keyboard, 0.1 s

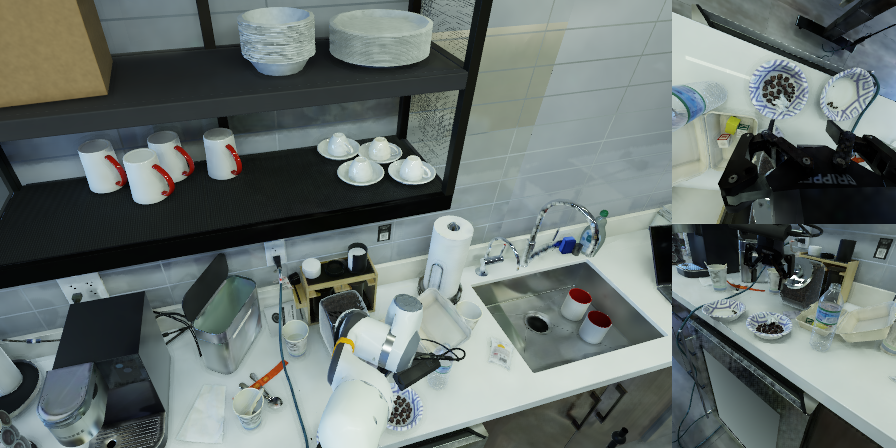R 145 1145 695, -9 100 0, -83 -8 -55, 88. Camera 1287, 0 63 78, 100 0 0

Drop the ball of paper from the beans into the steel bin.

> d5 f8 q1
